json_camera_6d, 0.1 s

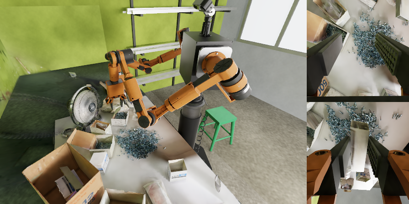R -187 -3 1062, 22 93 28, 82 -33 47, 23. L -217 25 888, -13 66 74, 88 -27 39, 48. Base. Camera 868, 0 -83 -56
{"right": {"position": [-0.187, -0.003, 1.062], "rotation": [-0.535, -0.125, 0.836, 0.816, -0.334, 0.472], "gripper": 0.023}, "left": {"position": [-0.217, 0.025, 0.888], "rotation": [-0.460, -0.701, 0.545, 0.879, -0.272, 0.391], "gripper": 0.048}, "base": [0.000, 0.000, 0.000]}

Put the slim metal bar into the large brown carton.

{"right": {"position": [-0.200, 0.003, 1.052], "rotation": [-0.480, -0.138, 0.866, 0.854, -0.299, 0.426], "gripper": 0.012}, "left": {"position": [-0.208, 0.012, 0.903], "rotation": [-0.436, -0.708, 0.556, 0.892, -0.258, 0.371], "gripper": 0.050}, "base": [0.000, 0.000, 0.000]}
